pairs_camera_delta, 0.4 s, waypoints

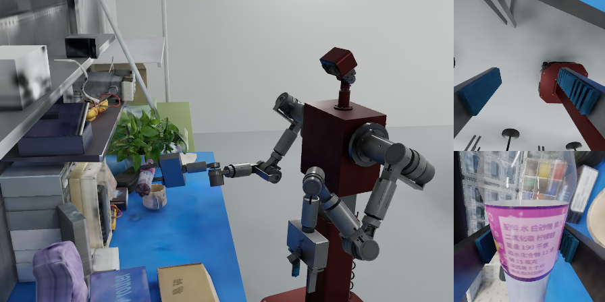R -349 98 2010, -99 13 7, 15 84 52, 58. L 225 379 1392, -3 94 33, -40 -32 86, 74. Base. Camera 954, 0 -94 -34

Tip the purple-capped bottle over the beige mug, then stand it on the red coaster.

R: position x=-17 y=-81 z=+43 rotation rx=+29.4 ry=-3.0 rz=+5.4 grip=-41 | L: position x=+0 y=+0 z=+0 | base forward=+0 left=+0 turn_left=+0.0
